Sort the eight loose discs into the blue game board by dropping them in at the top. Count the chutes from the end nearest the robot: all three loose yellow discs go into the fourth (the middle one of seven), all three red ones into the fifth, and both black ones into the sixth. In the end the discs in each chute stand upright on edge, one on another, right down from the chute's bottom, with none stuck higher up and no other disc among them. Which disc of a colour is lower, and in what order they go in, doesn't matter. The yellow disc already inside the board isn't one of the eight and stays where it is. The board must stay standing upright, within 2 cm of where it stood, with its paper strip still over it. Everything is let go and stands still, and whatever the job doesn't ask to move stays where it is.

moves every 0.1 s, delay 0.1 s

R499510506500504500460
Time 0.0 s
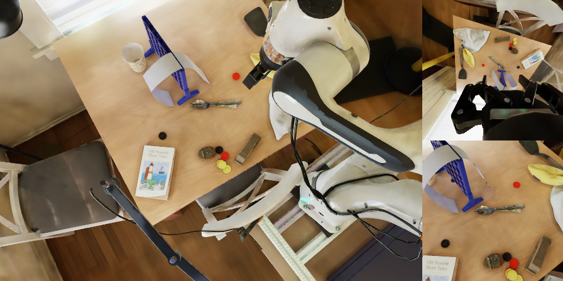C577 R533695335489599511429500430088e621637239

R498519511500509500460
R496531519500514500460
R496540525500518500470
R496541526500519499480
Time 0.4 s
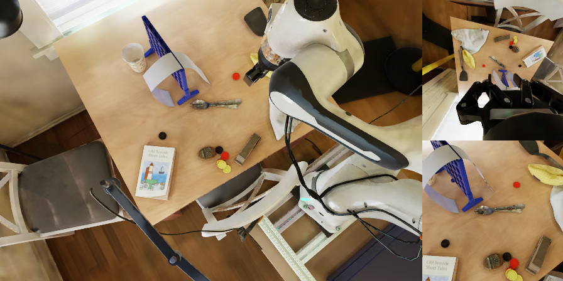C577 R532700337489599511424499435060e620637240

R496542526500519499490
R495542526500520499500
R496539525501519499500
R496540526501520499500
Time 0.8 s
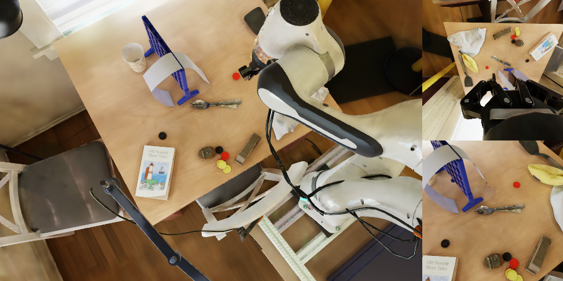C577 R531713344491599512413498450044e614634244

R496541526501520499500
R497539526501519499500
R497541526500519498500
R496542527500520498500
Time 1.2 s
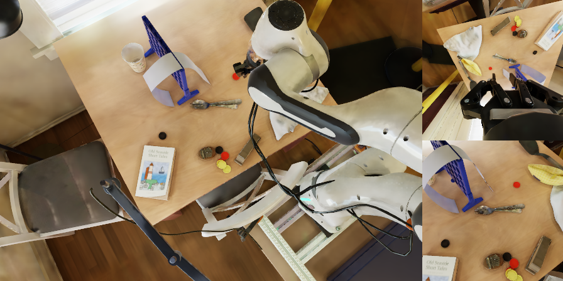C577 R530725350493599513405498468045e607631250

R496540526500519498500
R495541526501519499500
R495542527501519499500
R495540526501519499500
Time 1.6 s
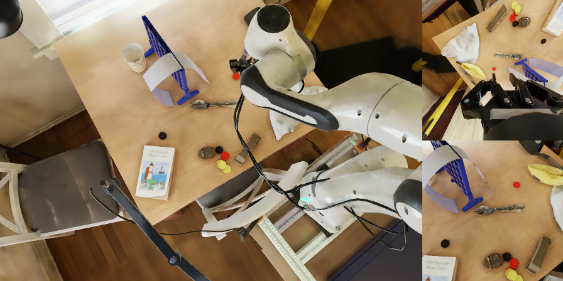C577 R529736356496599513401498486045e600630259

R495542526500519499500
R494542527500520499500
R493539527500518499500
R492540528500519499500
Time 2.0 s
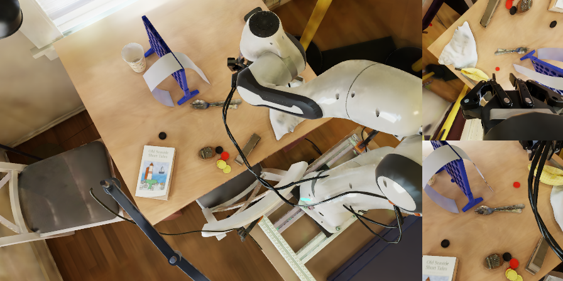C577 R529749362499599513400499505045e593630269

R491541529500519500500
R491540529500519500500
R490542529500519500500
R490543530499519500500
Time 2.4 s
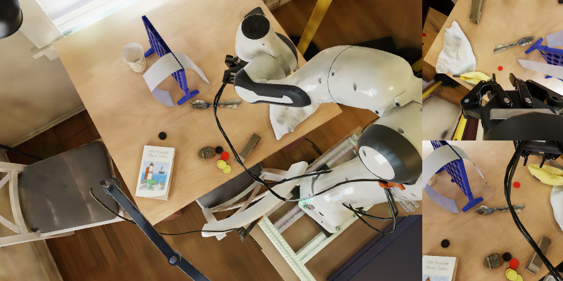C577 R528761368502599513403499523045e588631281

R490541529499518500500
R490543529500519500500
R491544531500520500500
R492542529500519500500
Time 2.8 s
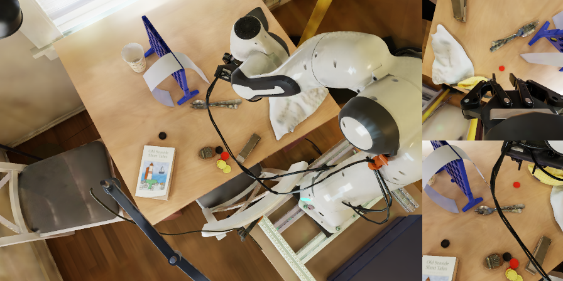C577 R527773373505599511409499541045e582636294

R491544529500519500500
R490544528500518500500
R490542526501517499500
R491531521501513499500
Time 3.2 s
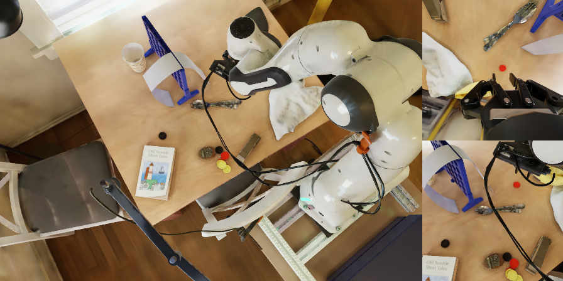C577 R526785379506599509418500557045e578642305

R492527519501511499500
R493522516501510500500
R494520516502509500500
R495518514502508500500
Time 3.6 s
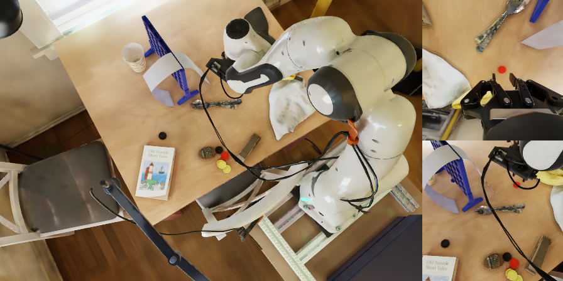C577 R525793382507599508425500566045e574647312

R495516512501507499500
R495514511501506499500
R495512511501505499500
R495511511501505499500
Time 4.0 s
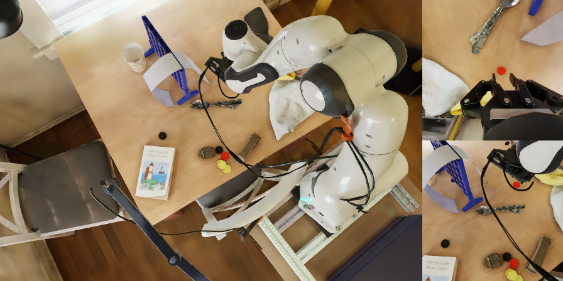C577 R525797384508599507429500571045e572650315

R496511510501505499500
R496509509501504500500
R496506508501503500500
R496504507
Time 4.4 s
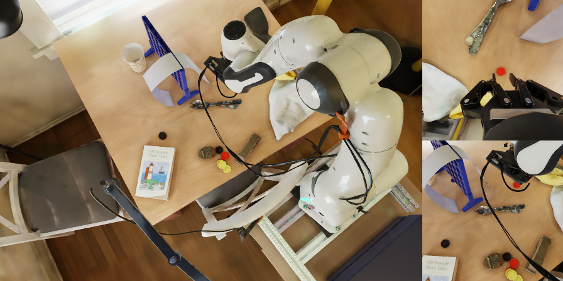C577 R525800385509599507432501573045e570652316

R497502507
R497501506
R497501506
R497501505
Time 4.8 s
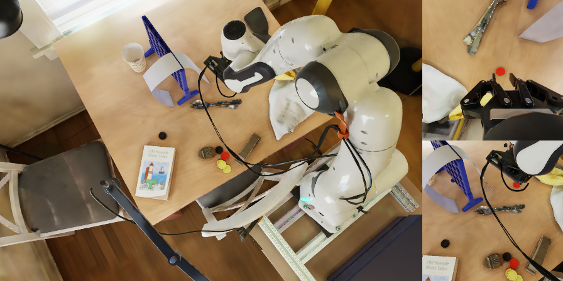C577 R525800386509599507433500574045e570653317

R497501503
R498501502
hold
hold
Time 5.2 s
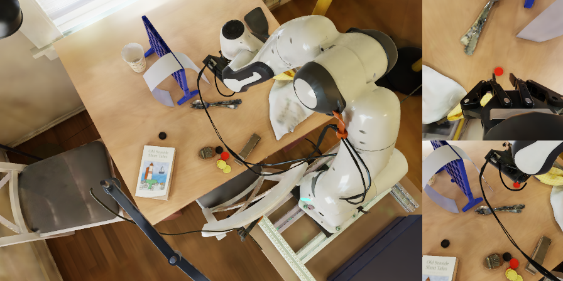C577 R524801387509599508433500574045e569654317

hold
hold
R500504498500505499500
R499508496500510499500
R499511496500509499500
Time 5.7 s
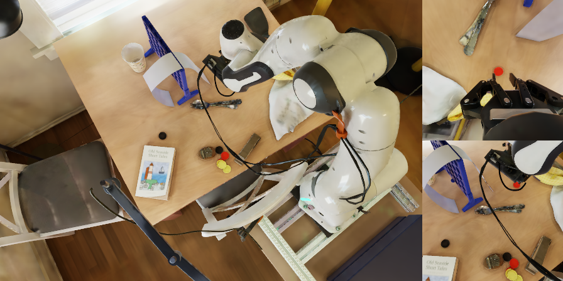C577 R524801387509599508435500576045e569654317

R499512497500506500500
R499512498
R500512500
R500511501
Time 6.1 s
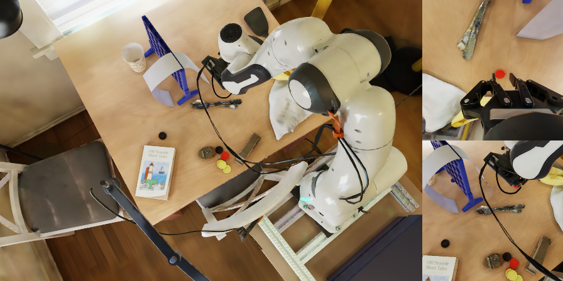C577 R524804386510599507440500580045e567655318

R499511501
R498507501
R498504500
R498502500
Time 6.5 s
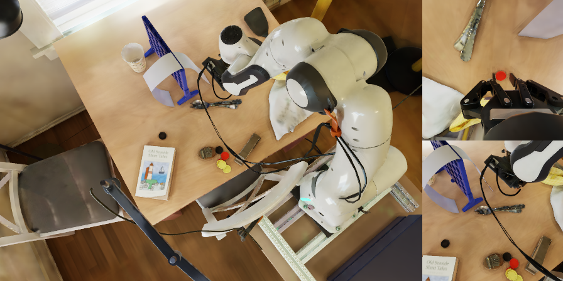C577 R524807386510599507440500580045e566657319

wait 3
R500502500
R500504499
R500505499
R500505499
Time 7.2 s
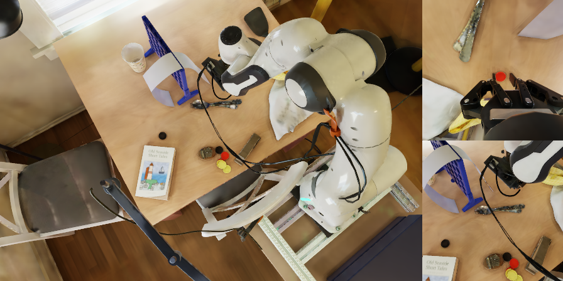C577 R524808386510599507440500580045e566658319

R500505499
R500504500
R500504500
R500504500
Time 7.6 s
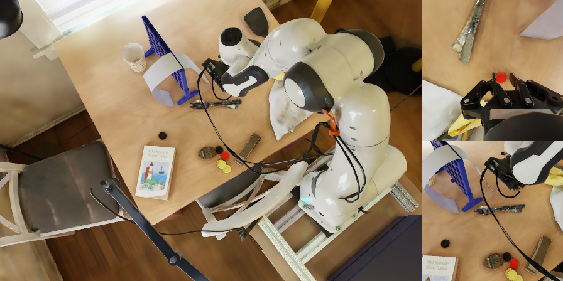C577 R524809386510599507440500580045e565658320

R500504500
R500503500
R499503500
R499504500
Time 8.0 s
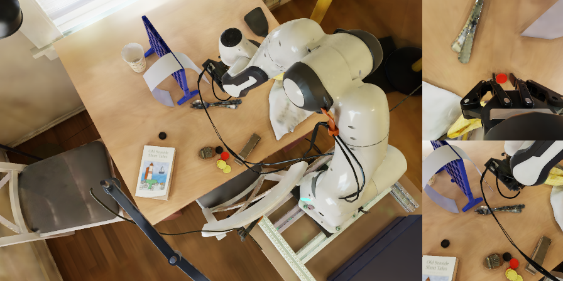C577 R524810386510599507440500580045e565659320

R500505500
R500506500
R500507500
R500508500
R500500500
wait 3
R500500500500500500460
R500502500500500500460
R501500499500500500460
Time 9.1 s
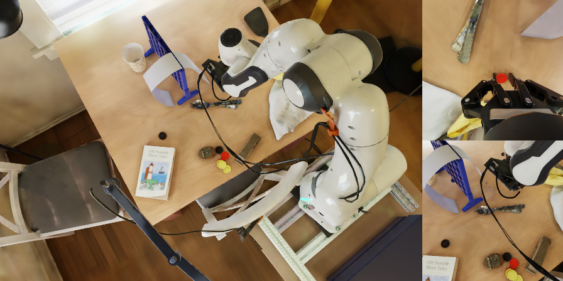C577 R524810386510599508440500580036e565659320

R501500498500500500470
R501501498500500500470
R501500498500500500470
R501500498
R501500498
R501500498
R501500498
R501500498
R501502498
R502504498
R502504498
R500500500
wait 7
R500487500
R500474500
R495459503496500506490
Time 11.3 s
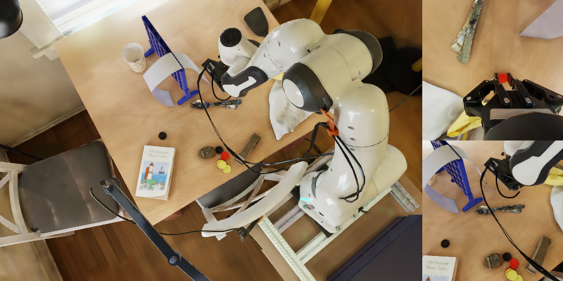C577 R523810386510599508440499580031e565658320

R491447504491500512490
R488441505486499517490
R486441509483498519490
R483444512483498521490
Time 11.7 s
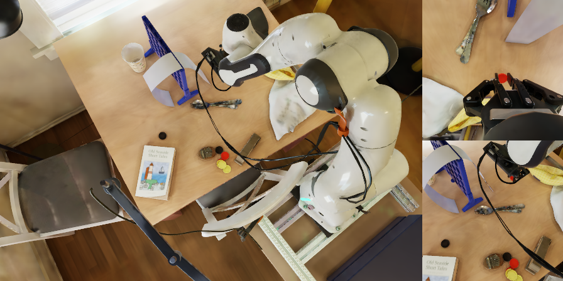C577 R519798388497600501443498582031e572654319

R477448513483497522490
R472451513482497522490
R469453513482496523490
R466454515482497524490
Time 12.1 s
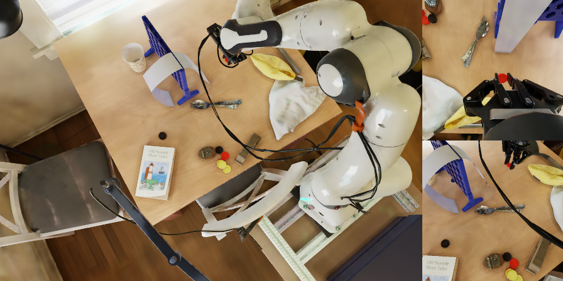C577 R514783392477596485444499583031e582652321

R464456517482497525490
R463458519482497525490
R462459520482497525490
R461458521482497526490
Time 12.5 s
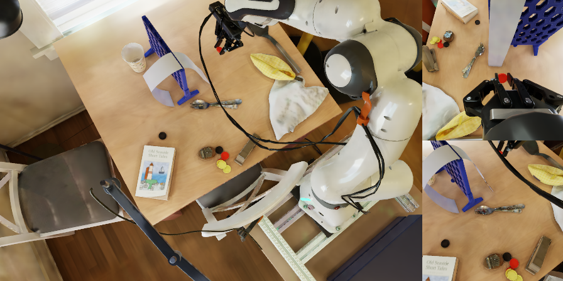C577 R505771396457585471444500583031e587656326

R461457521483498526490
R461457521483498527490
R461456521483498527490
R461456521483498527490
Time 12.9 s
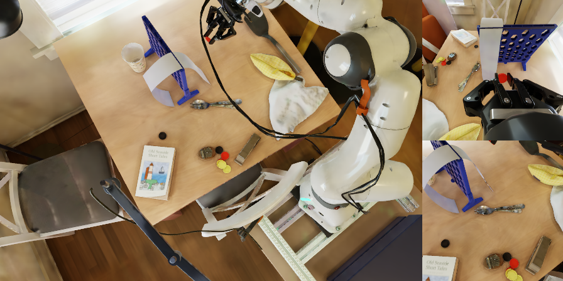C577 R495760401439567458444501583031e589665333

R460456522483498527490
R459457521483498527490
R458458521482499527490
R465468516484499523490
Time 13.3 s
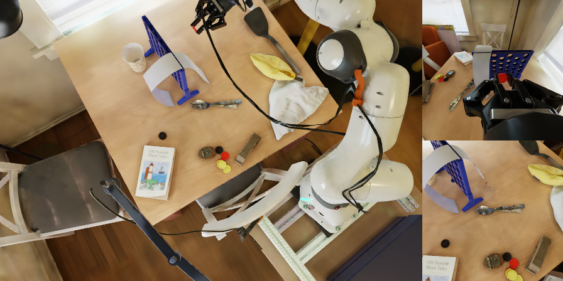C577 R483749404426544449443500582031e589678341

R472478512488500517490
R479485508491499513490
R484486505493499510490
R488484504494499508490
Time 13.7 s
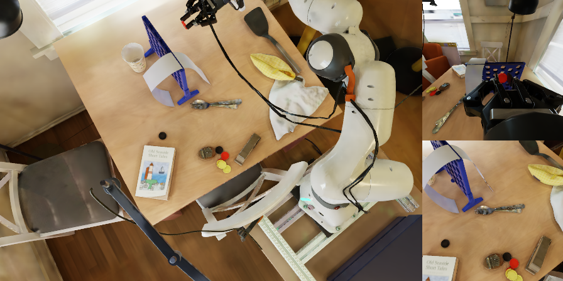C577 R475746407420525446444500583031e586691345

R490484504495499507490
R491484503495499507490
R491484503495499506490
R494486503496499505490
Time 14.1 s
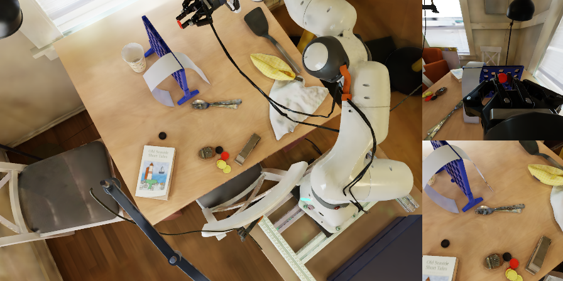C577 R472745407419519445444499583031e584696346

R497487503497499504490
R499487503497499503490
R501486502498499502490
R501486502498499502490
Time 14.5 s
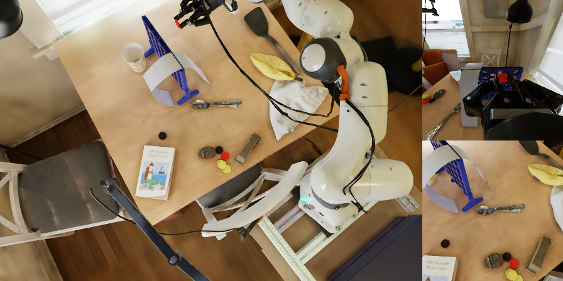C577 R470745407418516445444500583031e583698346

R501486502
R501489502
R500494501
R500498501
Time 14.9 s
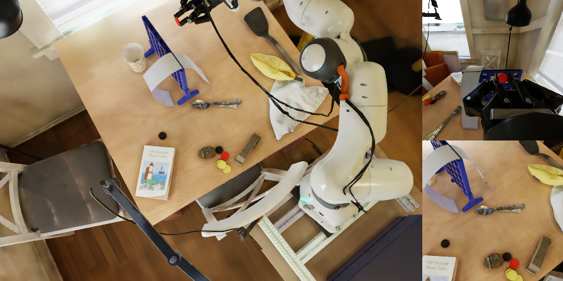C577 R471742407418514444443500582031e583698346

R499501500
hold
hold
hold
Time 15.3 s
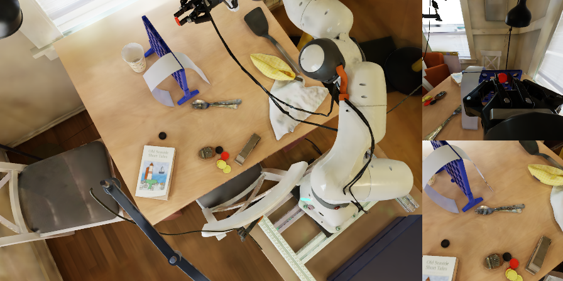C577 R470742408418514444443500582031e583699346

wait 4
R493496495
R485492491
R473490484
R467491481
R467494481
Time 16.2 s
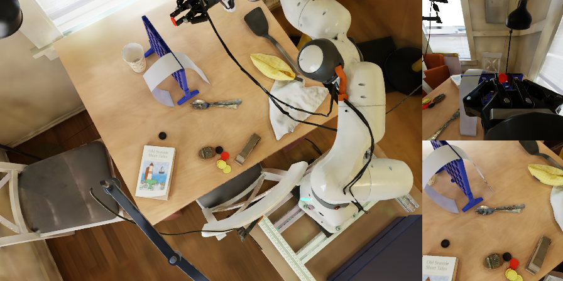C577 R466739405419511443443500582031e581699346

R477497485501502497490
R483502488501502497490
R488505490501502497490
R490507491501502497490
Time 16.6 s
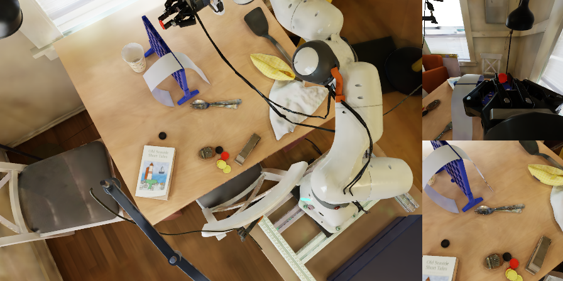C577 R457738401419511443442500582031e578698345

R490508491501502497490
R490507491502502498490
R491506492502501498490
R492506492502501498490
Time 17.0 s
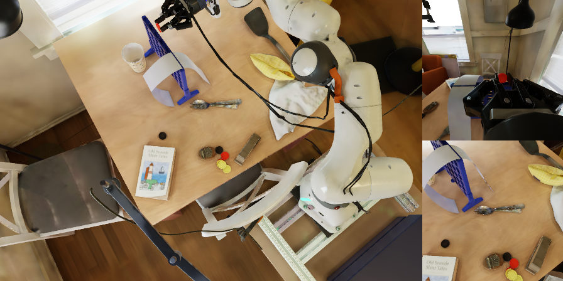C577 R454739400418511443443501582031e576698344

R492506493502501498490
R493506494502502498490
R495506495502502498490
R497505497502502498490
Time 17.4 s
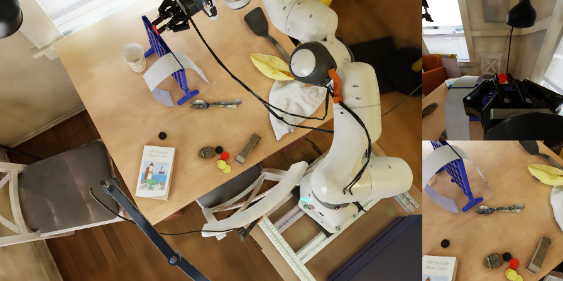C577 R452740398419512443443501582031e575698344

R499504497502501498490
R500504498
R500503498
R500503498
R500503497
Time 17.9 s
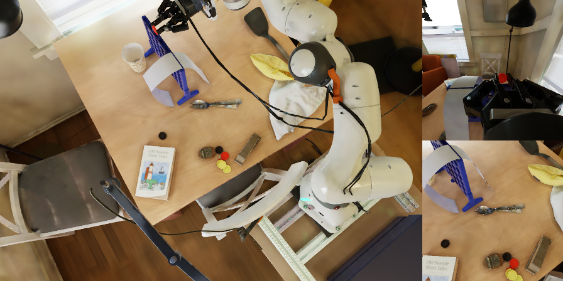C577 R451740398418512444443501582031e575698344

R501503497
R502502497
R504502499
R504501500
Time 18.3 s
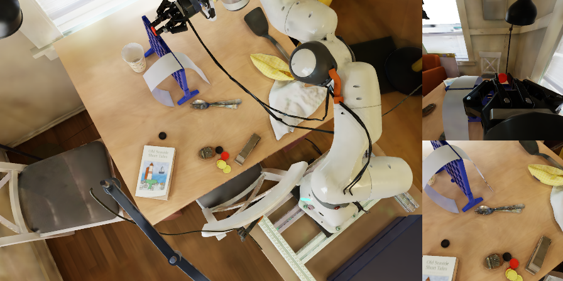C577 R451741397418514444444501583031e575696344

R503501501
hold
hold
hold
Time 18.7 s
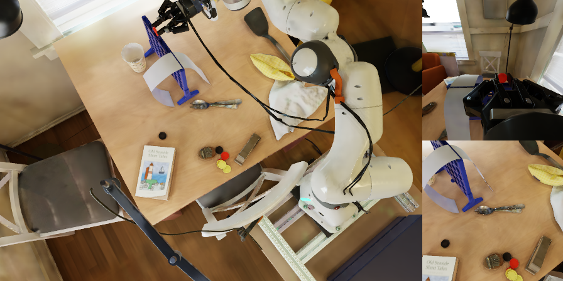C577 R452741398418515444444501583031e576695344

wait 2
R499501500
R499503500
R499505500
R499507500
R499509500
R499510500
R498510500
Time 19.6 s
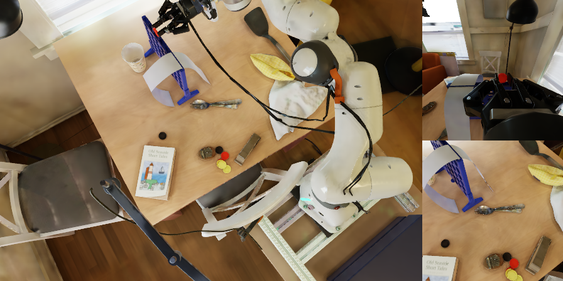C577 R452742397418515444444501583031e576695344

R498510500
R498508501
R497507501
R497505501
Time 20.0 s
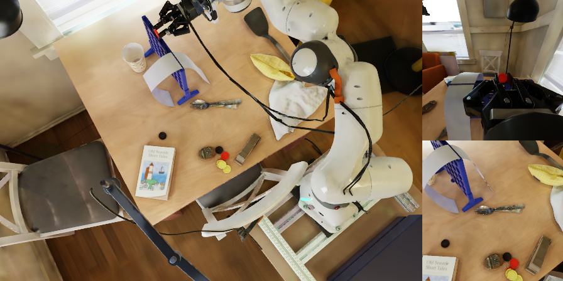C577 R452744397418515444443501583031e576696344

R497504502
R497504502
R497504502
R497503502
R497502502
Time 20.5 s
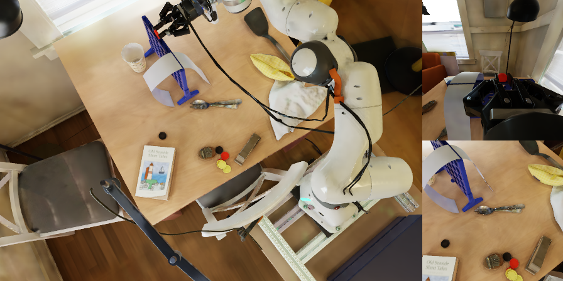C577 R452745397419515444443501582031e576696344

R497501503
R498499504
R499499503
R499499502
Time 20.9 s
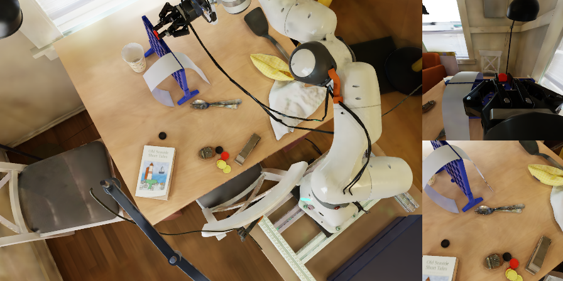C577 R452745397418514444444501583031e576697344

hold
hold
R501500498
R502500497
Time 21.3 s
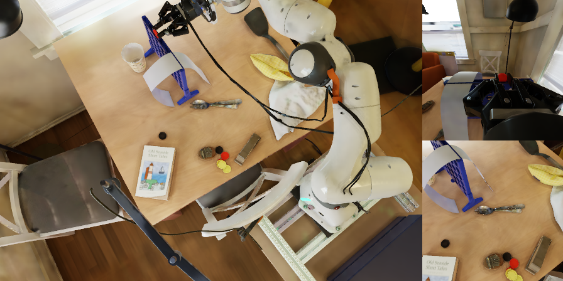C577 R451745398418514444444500583031e575698344

R502499497
R502499497
R502499497
R502499497
R502499497
R502500497
R502500497
R502499497
R502499498
R504499498
R505498498
R504498498
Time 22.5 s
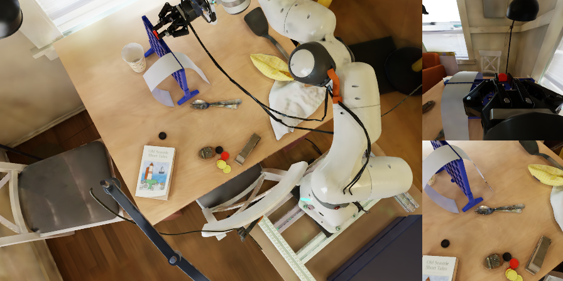C577 R452746397418514444444501583031e575698344

R503497499
R502497499
R501497499
R501497499
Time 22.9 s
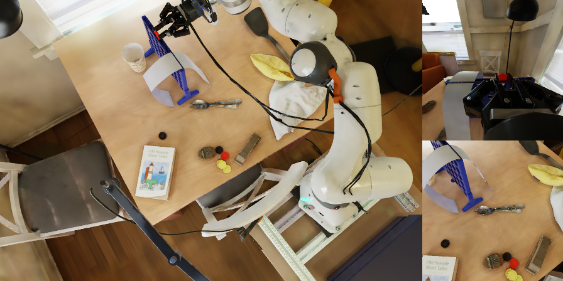C577 R452746397418514444444501583031e576697344

R501497499
R501498500
hold
hold
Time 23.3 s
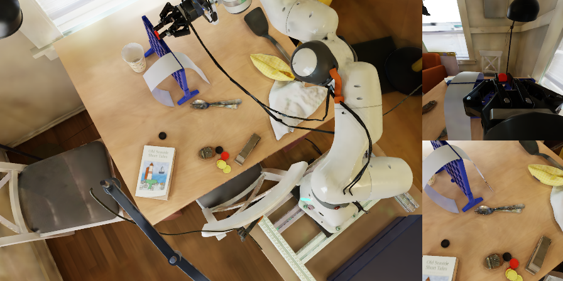C577 R453745397418514444443501582031e576696344

hold
hold
hold
hold
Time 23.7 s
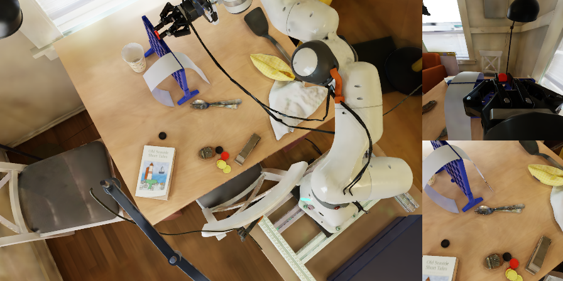C577 R453745397418514444444501583031e577696344

R498501501
R496501502
R497501502
R497501502
R497501502
R497501502
R497501502
R497501502
R497501502
R497501503
R498501503
R499502503
R500503502
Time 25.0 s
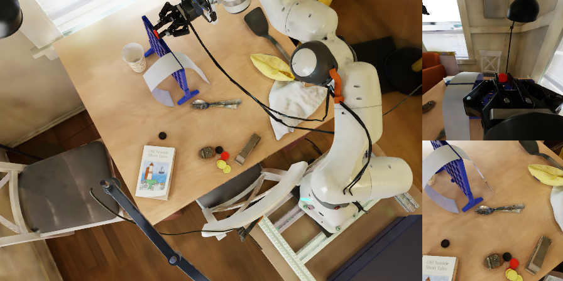C577 R452745397418514444444500583031e576696344

R500503501
hold
hold
hold
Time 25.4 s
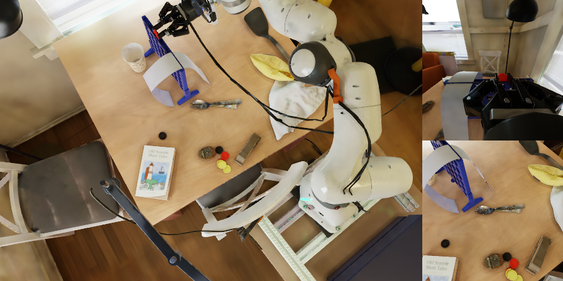C577 R452746397418514445444500583031e576698344

R502499499
R502499499
R502499499
R502499499
